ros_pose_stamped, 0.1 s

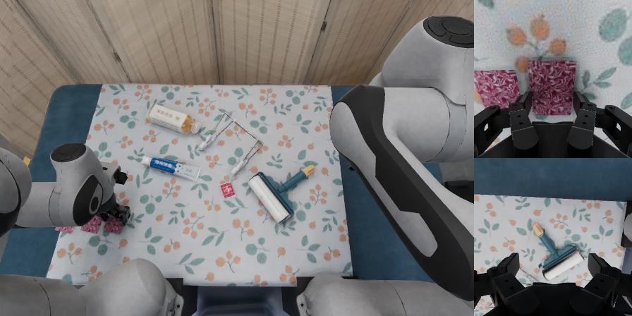R 329 -250 312, 0 1 -100, -100 0 0, 85. L 230 386 22, -26 6 -96, -22 -98 0, 52. Camera 66 3 884, 39 0 -92, -1 -100 -1
right_pose: {position: {x: 0.3286, y: -0.2503, z: 0.3116}, orientation: {x: -0.708, y: 0.706, z: 0.006, w: 0.003}}
right_gripper: {position: 0.0849}
left_pose: {position: {x: 0.2301, y: 0.3861, z: 0.0224}, orientation: {x: -0.985, y: 0.108, z: 0.135, w: 0.015}}
left_gripper: {position: 0.0523}

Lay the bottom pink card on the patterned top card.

left_pose: {position: {x: 0.2293, y: 0.3859, z: 0.0439}, orientation: {x: -0.984, y: 0.112, z: 0.135, w: 0.015}}
left_gripper: {position: 0.0420}
